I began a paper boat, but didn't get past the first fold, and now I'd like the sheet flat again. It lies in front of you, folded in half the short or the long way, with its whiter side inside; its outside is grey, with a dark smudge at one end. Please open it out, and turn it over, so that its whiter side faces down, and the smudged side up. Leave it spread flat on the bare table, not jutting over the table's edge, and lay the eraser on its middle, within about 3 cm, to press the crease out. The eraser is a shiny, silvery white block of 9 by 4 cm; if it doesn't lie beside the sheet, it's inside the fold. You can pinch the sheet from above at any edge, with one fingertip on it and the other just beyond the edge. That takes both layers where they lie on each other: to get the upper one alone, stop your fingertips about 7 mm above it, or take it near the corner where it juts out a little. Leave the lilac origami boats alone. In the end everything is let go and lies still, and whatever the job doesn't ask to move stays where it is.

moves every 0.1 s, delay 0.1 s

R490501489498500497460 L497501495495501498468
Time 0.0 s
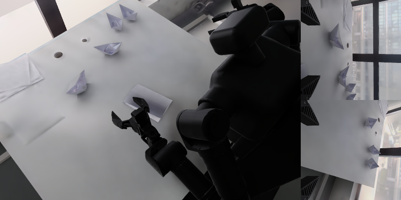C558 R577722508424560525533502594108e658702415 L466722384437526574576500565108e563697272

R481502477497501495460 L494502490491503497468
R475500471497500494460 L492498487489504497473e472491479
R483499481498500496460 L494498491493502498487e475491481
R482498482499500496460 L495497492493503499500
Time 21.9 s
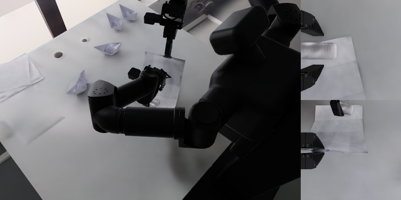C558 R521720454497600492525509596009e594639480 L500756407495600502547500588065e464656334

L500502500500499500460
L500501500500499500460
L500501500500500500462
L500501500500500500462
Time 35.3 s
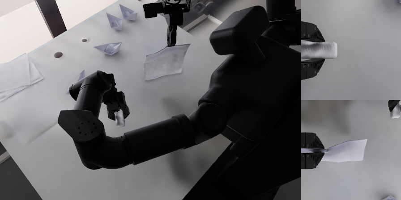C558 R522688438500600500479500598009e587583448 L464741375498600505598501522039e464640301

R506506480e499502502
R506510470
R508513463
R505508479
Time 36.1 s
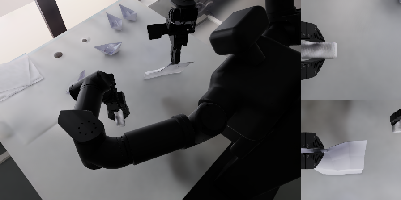C558 R526696418499600501479499598009e583583445 L464741375498600505598501522039e464640301

R506515480
R505520475e486512506
R509524470e482517508
R507516478
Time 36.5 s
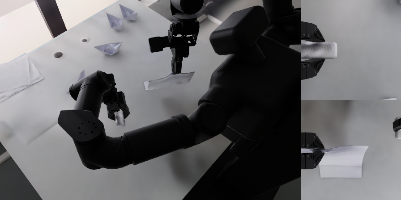C558 R527703409499600502479498598009e578585443 L464741375498600505598501522039e464640301

R507517480
R505522477e482521508
R509528473e477529512
R507519479497499499493
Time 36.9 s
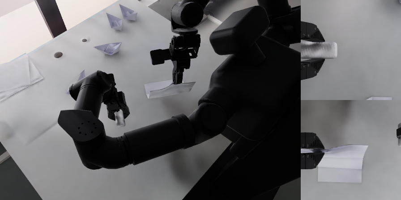C558 R529711401499600502479498598009e572591445 L464741375498600505598501522039e464640301

R507519482
R504525481e480531509
R507531478e475542511
R506521481
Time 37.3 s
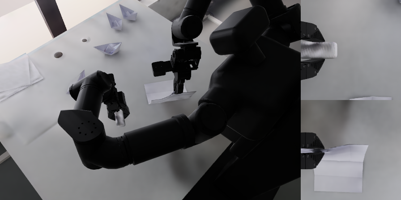C558 R530720395499600501479499598009e565600447 L464741375498600505598501522039e464640301

R505521484
R502528485e483540507
R506535483e481552509
R506523484
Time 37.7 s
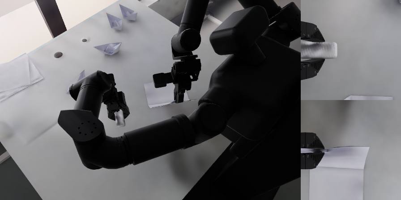C558 R531730389499600501478498598009e558613449 L464741375498600505598501522039e464640301

R504522488
R500529490e492544505
R504534490e493555507
R506524488
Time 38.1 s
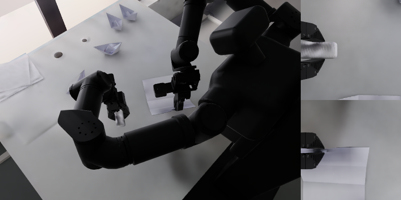C558 R532741385499600501478499598009e554628451 L464741375498600505598501522039e464640301

R503519492
R500519496e502534504
R502518497e505540507
R503515494
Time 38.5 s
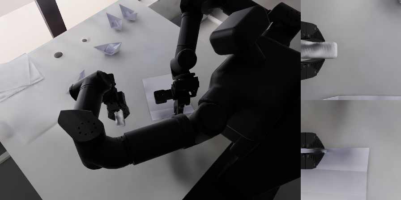C558 R533749383499600501478499597009e553641452 L464741375498600505598501522039e464640301

R501511495
R500509497e506525503
R501508497e508529504
R501508495
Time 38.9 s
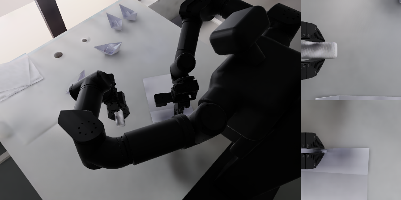C558 R533753383500600501478499597009e555650453 L464741375498600505598501522039e464640301

R500507497
R499506498e506519501
R500506498e508522502
R501504497
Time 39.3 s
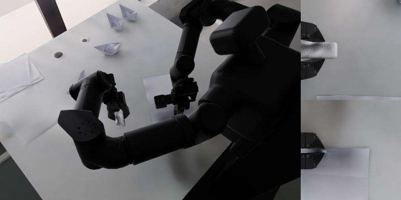C558 R533756382500600500478500597009e557656454 L464741375498600505598501522039e464640301

R500501498
hold
hold
hold
R499500500500500500528
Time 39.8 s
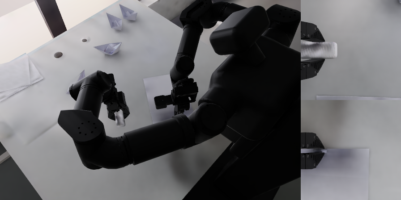C558 R533756382500600500478500598009e558659454 L464741375498600505598501522039e464640301

R499500500500500500528
R500497500500500500522
R500494500500500500509e506510503
R502481502e508505507 L509500507
